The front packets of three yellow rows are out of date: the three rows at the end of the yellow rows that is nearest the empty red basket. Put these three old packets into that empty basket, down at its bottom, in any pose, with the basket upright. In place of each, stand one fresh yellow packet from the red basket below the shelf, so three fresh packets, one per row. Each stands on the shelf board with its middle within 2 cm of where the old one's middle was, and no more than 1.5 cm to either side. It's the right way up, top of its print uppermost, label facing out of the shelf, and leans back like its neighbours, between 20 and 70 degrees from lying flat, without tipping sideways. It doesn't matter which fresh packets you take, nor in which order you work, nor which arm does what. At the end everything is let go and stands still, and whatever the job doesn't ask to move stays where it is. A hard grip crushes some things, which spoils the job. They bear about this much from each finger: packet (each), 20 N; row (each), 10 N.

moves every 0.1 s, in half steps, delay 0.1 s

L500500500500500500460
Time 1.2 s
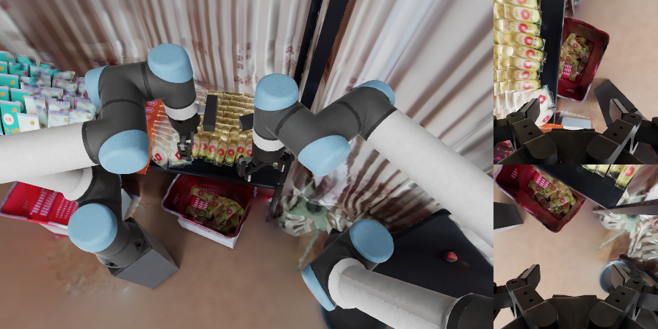C560 R516659334501600497595500533085 L466659356499600502495501400085

L500498500500500500460
L500498500500500500460
hold
L500500500500500500464
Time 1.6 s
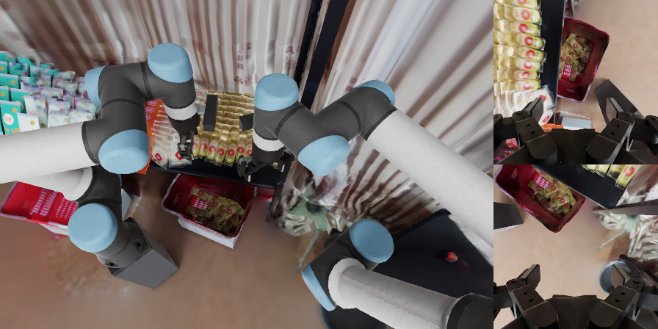C560 R516659334501600497595500533085 L466659356499600502495502400070

L498500499500500500478
L498500499500500500491
hold
hold
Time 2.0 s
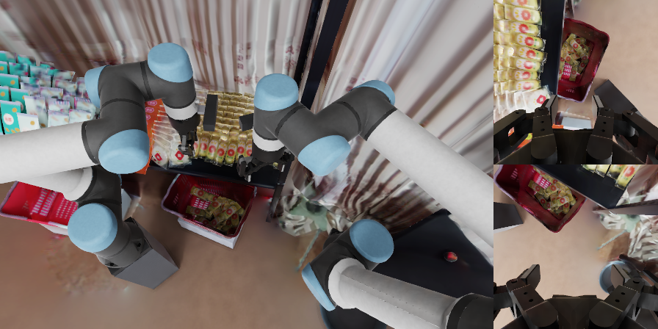C560 R516659334501600497595500533085 L466658356499600502495502400042

hold
hold
R532472489
R564446480
R598416469
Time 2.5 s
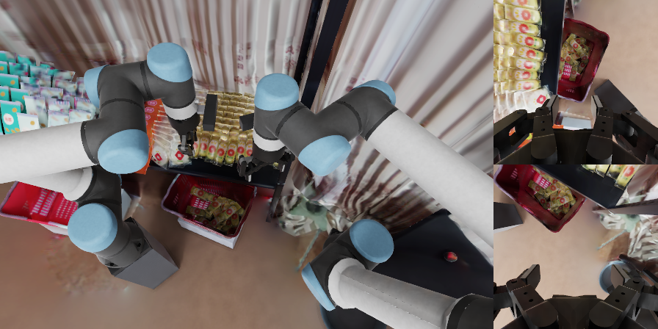C560 R517658333501600497595500533085 L466658356499600502495502400041

R621396460
R635384454
R606410462
R609408461
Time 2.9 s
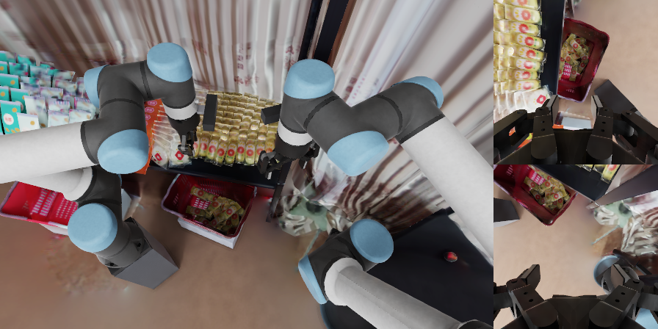C560 R530647330501600497595500533085 L466658356499600502495502400041

R598418464
R593420466
R569440474
R546460480
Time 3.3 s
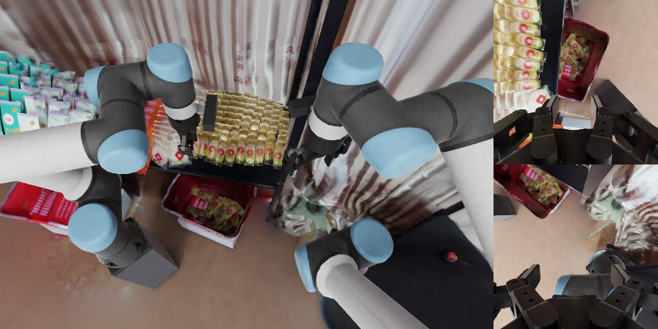C560 R542637326501600497595500533085 L466658356499600502495502400041

R526478488
R514490494
R506496496
R504498497
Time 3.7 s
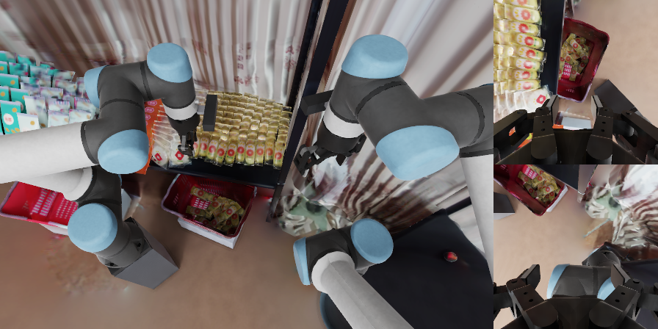C560 R547633324501600497595500533085 L466658356499600502495502400041

hold
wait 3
L503504504
L508514511503494499500
L519528521505488498500
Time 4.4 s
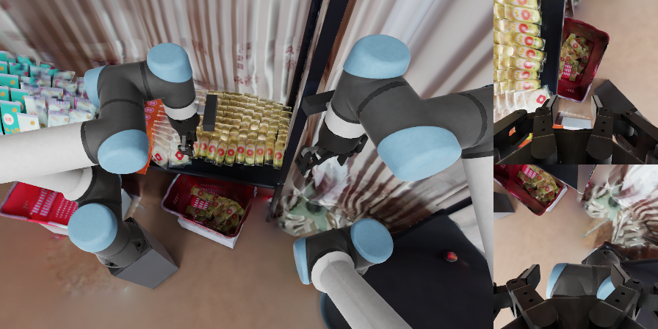C560 R547633324501600497595500533085 L466658356499600502495502400041

L528546534509478496500
L536564549513468493500
L542582564516460490500
L545598576520450487500
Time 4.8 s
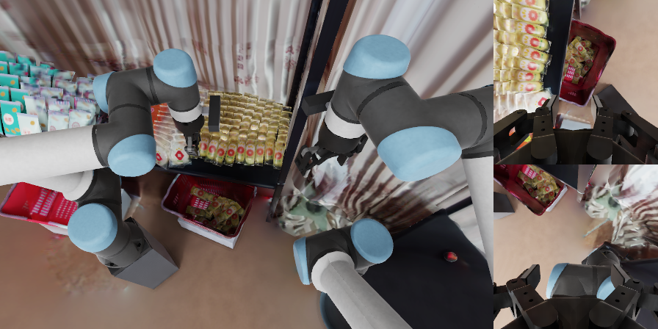C560 R547633324501600497595500533085 L469663360501600505503505400041

L542612586521444484500
L537622595523436480500
L528630601525432477500
L515632604527426473500
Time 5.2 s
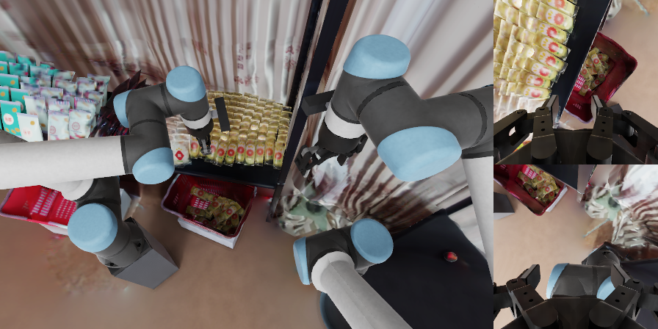C560 R547633324501600497595500533085 L475676369505599514525512404041

L500634603528424471500
L486630600527422469500
L469624597525420468500
L455614589526420466500
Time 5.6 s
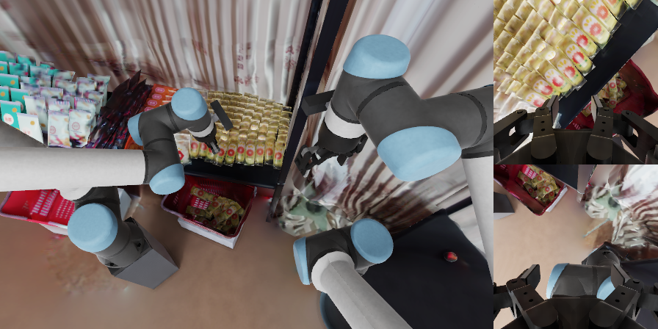C560 R547633324501600497595500533085 L476692381510596527555518418041

L441604582524422465500
L429592574525426463500
L423580564522430464500
L419566555522434466500
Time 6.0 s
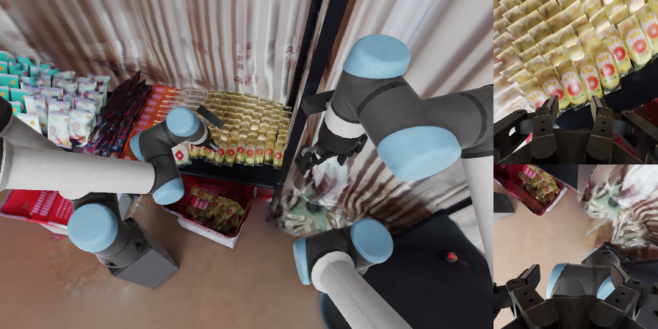C560 R547633324501600497595500533085 L471704390512591539578516439041

L419554546519440467500
L420542538517446471500
L429532529513454473500
L439522523511464479500
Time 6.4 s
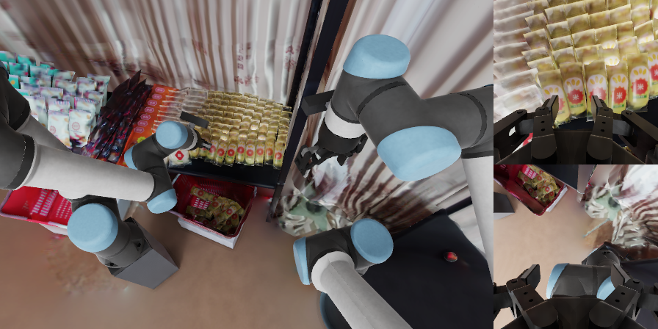C560 R547633324501600497595500533085 L461712397513585551594507465041

L454514515508474484500
L470508512505482489500
L481506506503490495500
L488504505502494496500
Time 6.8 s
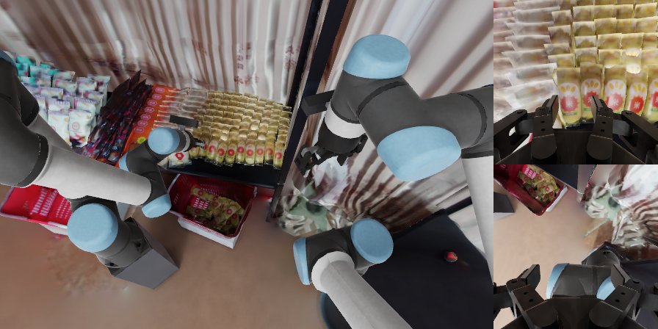C560 R547633324501600497595500533085 L455714399513582556597501477041

L494502504
L496502503
hold
hold
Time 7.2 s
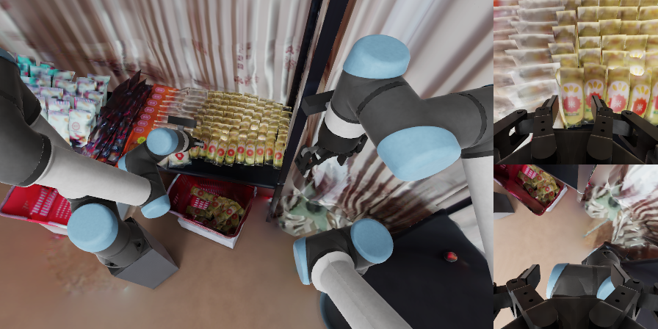C560 R547633324501600497595500533085 L454714399513582556598499479041

hold
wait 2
L501500503500500500494
L501502503500500500494
L502504505500500500494
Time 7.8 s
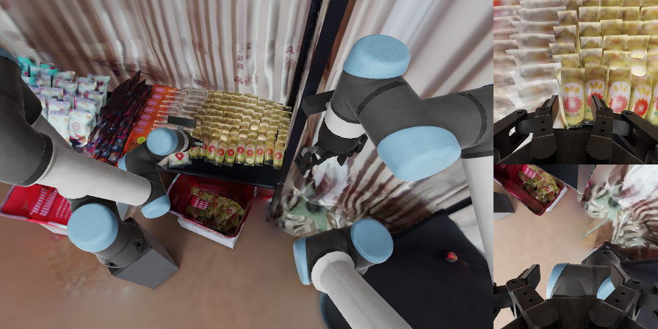C560 R547633324501600497595500533085 L454715399512582557598500479041

L502506505
L501506507
L500506509
L503510513
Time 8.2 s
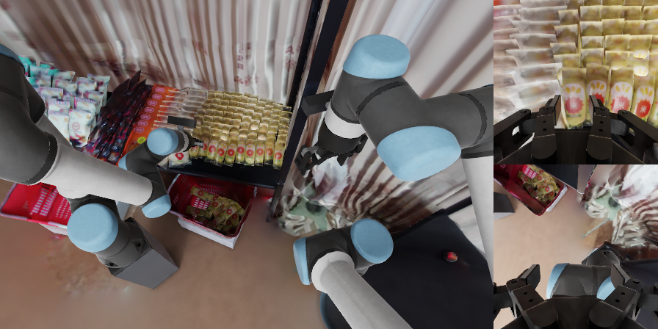C560 R547633324501600497595500533085 L454715400512582557598500479035

L504512513
L504514513
L506514514
L505514512
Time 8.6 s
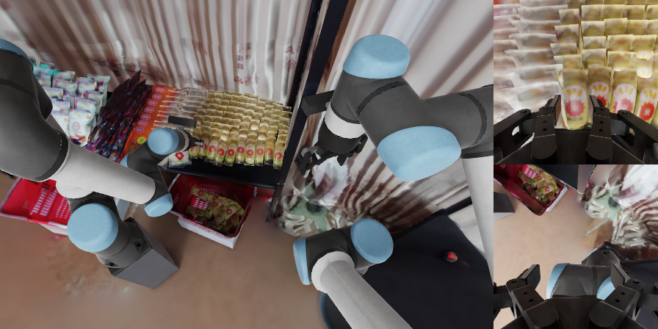C560 R547633324501600497595500533085 L454717401512582557598500479035

L505514512
L506512510
L506510510
L507510508
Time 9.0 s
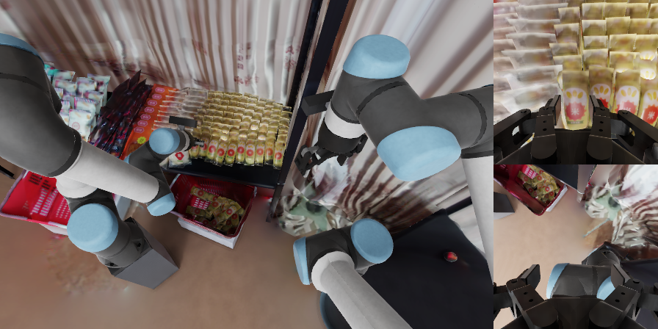C560 R547633324501600497595500533085 L454719403512582557598500479035

L505508507
L505508507
L505506507
L506506505
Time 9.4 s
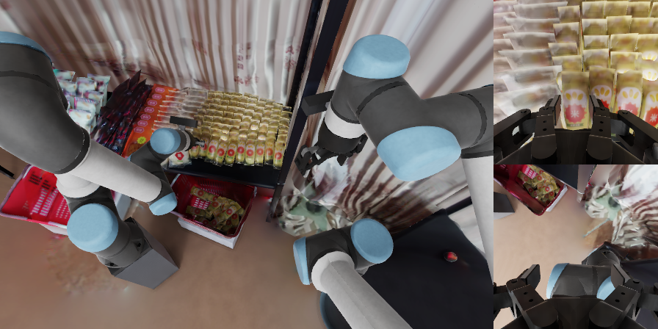C560 R547633324501600497595500533085 L454720404512582557598500479035

L506506505
L506506505
L504506504
L504506504
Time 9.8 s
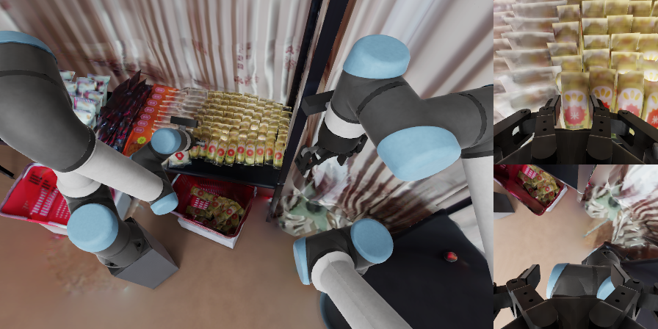C560 R547633324501600497595500533085 L454721404512582557598500479035

L504506504
L504506504
L506504505
L506506505
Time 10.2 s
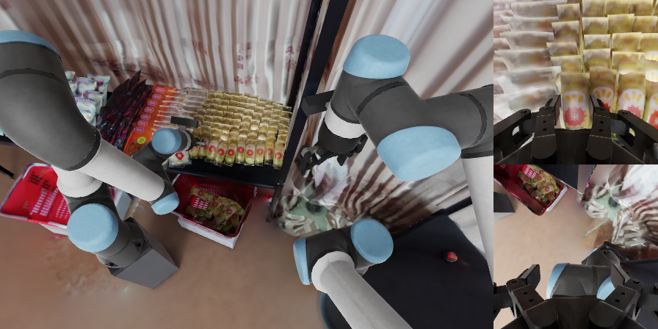C560 R547633324501600497595500533085 L454722405512581557598500479035

L504504504
L504504502
L504502502
hold
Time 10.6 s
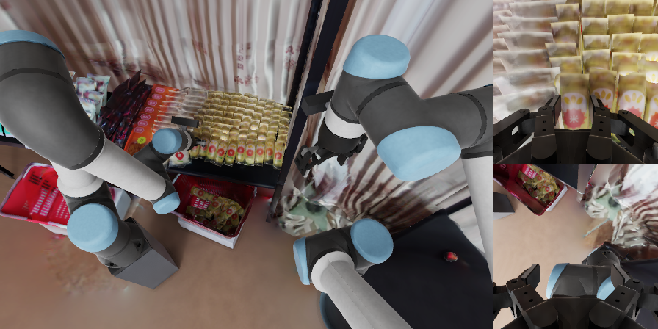C560 R547633324501600497595500533085 L455722405512581557598500479035

hold
L503500499500500500493
L503498499500500500493
L500500500500500500493
hold
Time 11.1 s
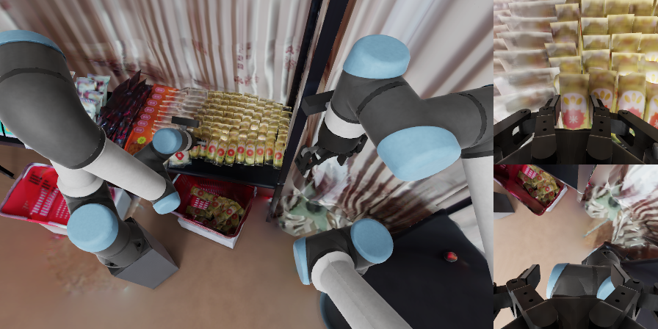C560 R547633324501600497595500533085 L455722406512581557598500479035

hold
hold
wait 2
L502498501500500500507
L501498498500500500507
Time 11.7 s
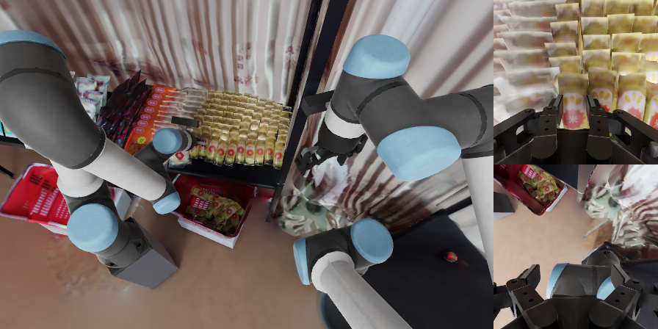C560 R547633324501600497595500533085 L455722406512581557598500479028

L500500500500500500507
L500500500500500500507
hold
hold
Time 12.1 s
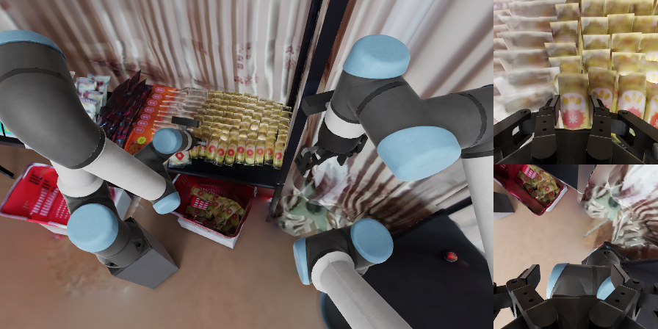C560 R547633324501600497595500533085 L455722406512582557598500479035

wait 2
L500498500500500500492
L500498500500500500492
L500500500500500500492
hold
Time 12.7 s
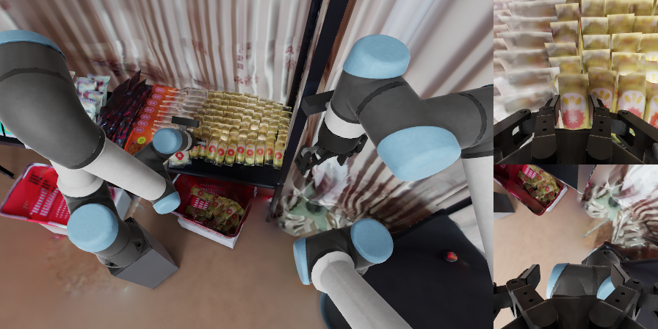C560 R547633324501600497595500533085 L455722406512582557598500479033

hold
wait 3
L501490494
L501482489
L511464479
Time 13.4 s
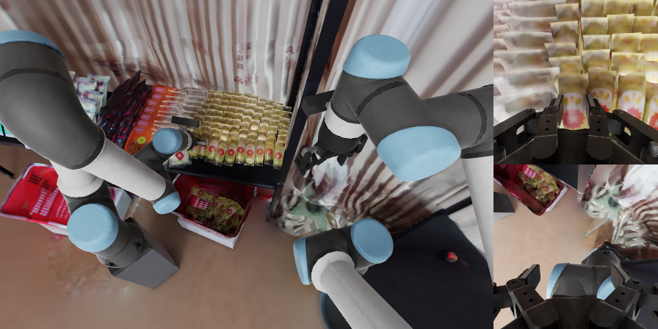C560 R547633324501600497595500533085 L455722405512582557598500479027

L517450471
L514428462
L510410458
L500390451496500496500
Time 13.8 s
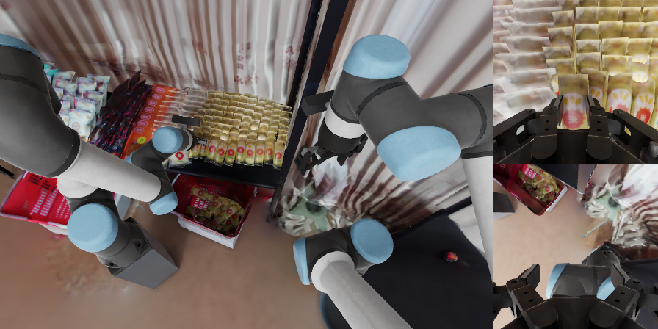C560 R547633324501600497595500533085 L457716402512582557598500479027

L494376445491502491500
L466374456480502486500
L442378469470502480500
L416386489466500478500
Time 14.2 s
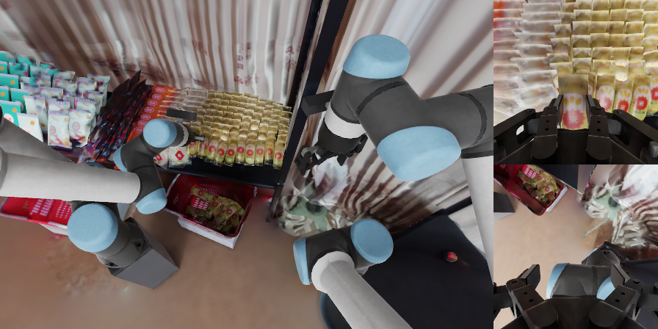C560 R547633324501600497595500533085 L456703397515583553598496479027

L396390506465500476500
L386392517470500476500
L383392524474500476500
L393402522479500479500
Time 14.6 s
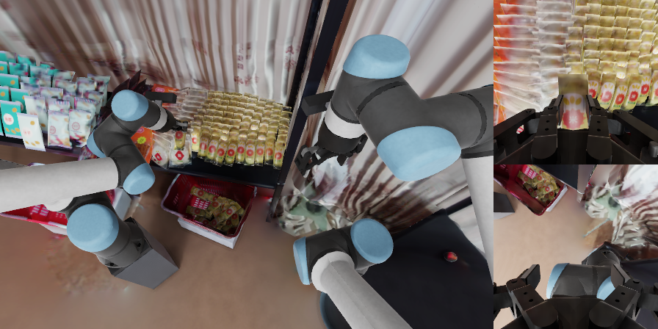C560 R547633324501600497595500533085 L445690397523588541597484480027

L405412520485500481500
L433438513491500487500
L456458507496500491500
L476476504
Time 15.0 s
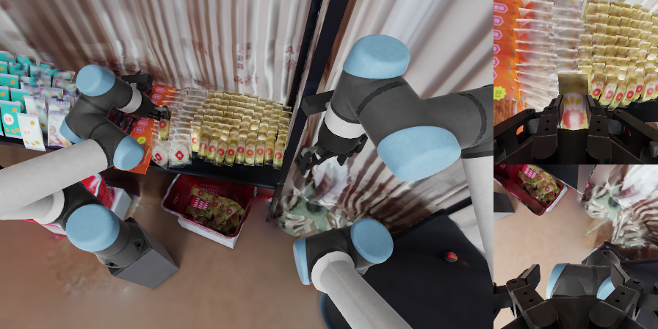C560 R547633324501600497595500533085 L434680399529589535595476482027

L487488503
L493494501
L497496501
hold
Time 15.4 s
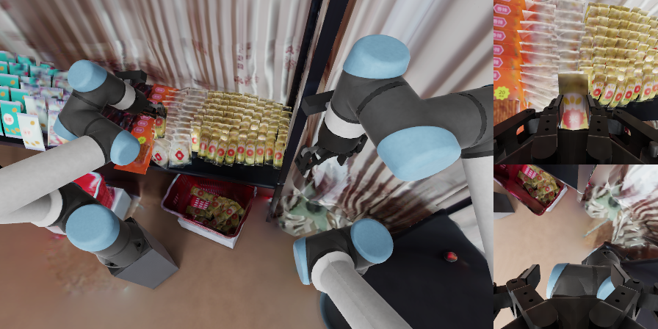C560 R547633324501600497595500533085 L431677400531589534595473482027

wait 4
L496500500
L479500503
L453498504501498503500
L419496504500496504500
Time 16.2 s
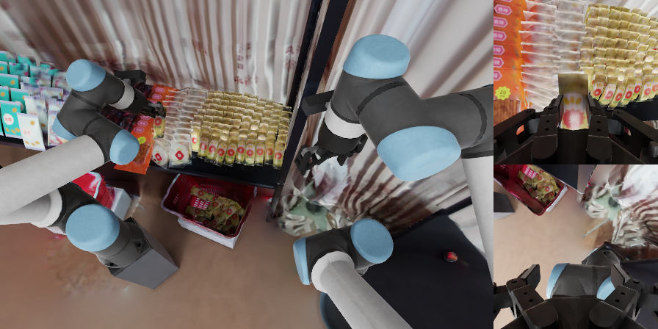C560 R547633324501600497595500533085 L430677400531589534595473482027

L387494502501494507500
L357492495500492509500
L330490486500492509500
L308488473500490509500
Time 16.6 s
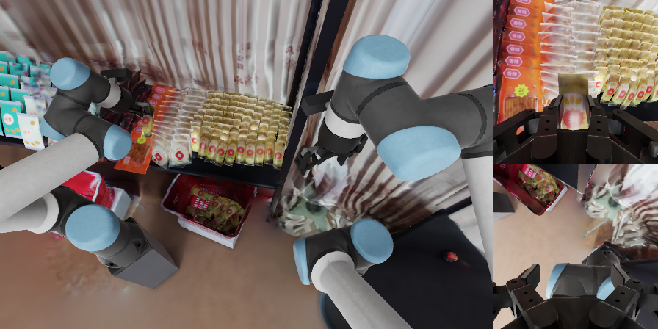C560 R547633324501600497595500533085 L418676400528589535596476484027

L292486456500488509500
L283484438500488509500
L280482417500486509500
L282480395503486508500
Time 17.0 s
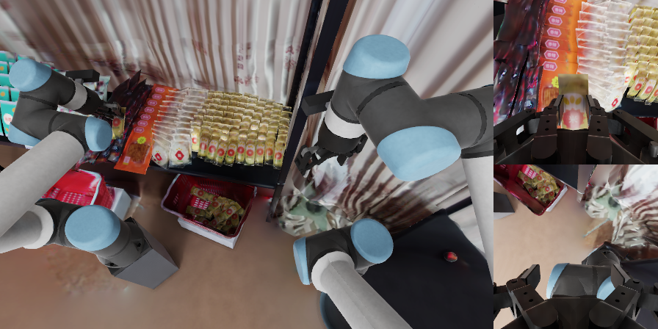C560 R547633324501600497595500533085 L394675396523590536597480488027

L291478377503486508500
L304476359504486506500
L324476347505486507500
L344476339505486507500
